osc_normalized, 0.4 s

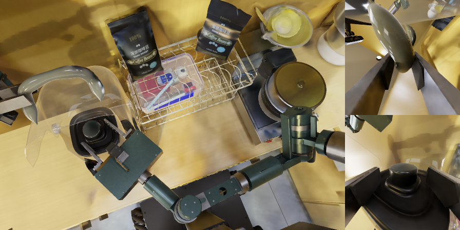R 424 208 439, 87 49 -3, 49 -87 0, 70. L 489 277 627, -17 -96 21, 86 -25 -45, 26. Camera 232 78 1070, 27 -10 -96, -34 -94 0

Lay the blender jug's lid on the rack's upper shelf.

[0.062, 0.045, 0.005, 0.003, -0.002, -0.009, 0.24, 0.000, 0.000, 0.000, 0.000, 0.000, 0.000, 0.42]
